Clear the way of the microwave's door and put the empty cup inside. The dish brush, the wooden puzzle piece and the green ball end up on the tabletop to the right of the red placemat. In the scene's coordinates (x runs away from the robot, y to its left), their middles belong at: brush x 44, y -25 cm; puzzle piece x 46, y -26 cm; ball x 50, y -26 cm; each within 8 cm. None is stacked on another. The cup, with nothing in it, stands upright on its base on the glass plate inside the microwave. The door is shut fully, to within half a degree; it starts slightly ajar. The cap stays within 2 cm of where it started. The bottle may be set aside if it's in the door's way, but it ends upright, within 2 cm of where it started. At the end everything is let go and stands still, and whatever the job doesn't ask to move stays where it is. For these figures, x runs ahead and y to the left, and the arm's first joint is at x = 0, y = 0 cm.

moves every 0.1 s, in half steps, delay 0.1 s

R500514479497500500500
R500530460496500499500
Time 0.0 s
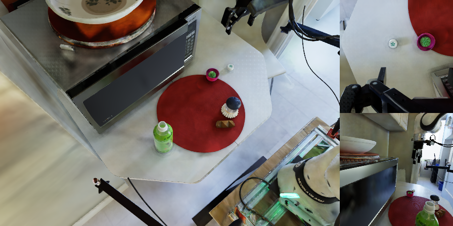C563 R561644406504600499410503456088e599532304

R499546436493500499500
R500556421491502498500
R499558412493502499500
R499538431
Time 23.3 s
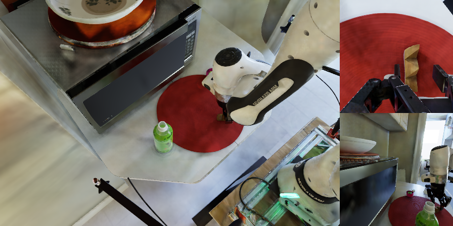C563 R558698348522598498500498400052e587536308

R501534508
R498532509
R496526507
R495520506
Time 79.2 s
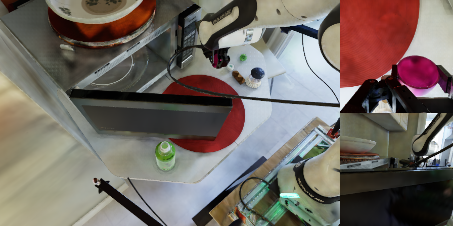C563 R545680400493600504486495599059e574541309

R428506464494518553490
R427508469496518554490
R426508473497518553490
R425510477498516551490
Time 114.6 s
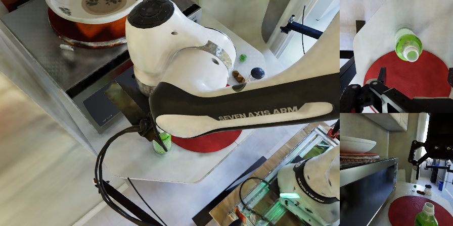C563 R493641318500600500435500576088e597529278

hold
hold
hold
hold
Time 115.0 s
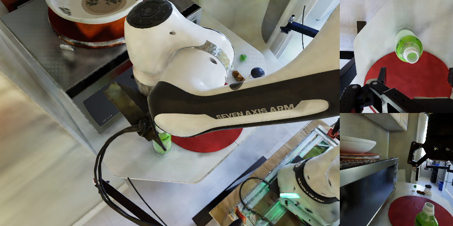C563 R493642318500600499435501576088e596529279

hold
hold
hold
hold
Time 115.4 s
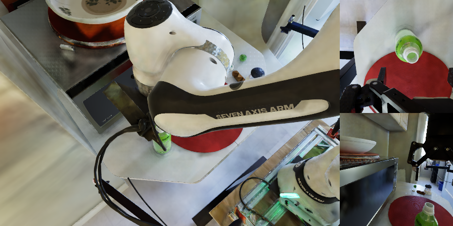C563 R493642318500600499435501576088e596529279

hold
hold
hold
hold
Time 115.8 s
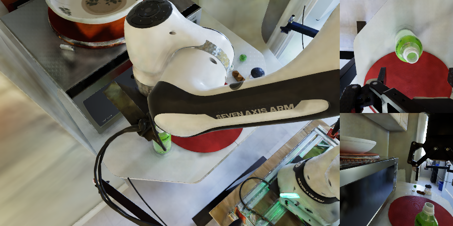C563 R493642318500600499435501576088e596529279

hold
hold
hold
hold
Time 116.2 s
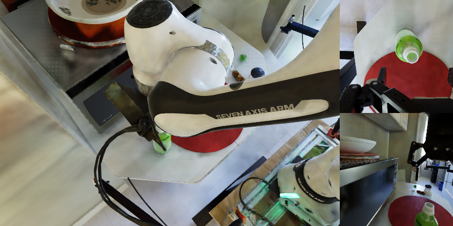C563 R493642318500600499435501576088e596529279

done
